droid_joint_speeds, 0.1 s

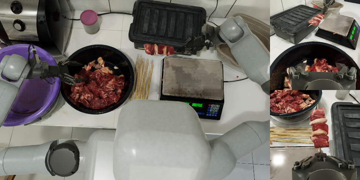R joints 42 32 -79 81 47 -17 -67, 541 -187 181, 6 57 -82, 100 -5 3, 3. L joints 136 -8 -106 -112 -55 27 60, 374 264 240, 28 -73 -62, -91 -42 8, 84. Camera 11 4 1141, 31 2 -95, 6 -100 0

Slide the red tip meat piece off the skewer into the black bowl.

[0.01, -0.18, -0.03, 0.35, -0.10, 0.12, -0.02, 1.00, 0.01, 0.77, 0.05, -0.07, -0.28, 0.21, -0.49, 0.07]
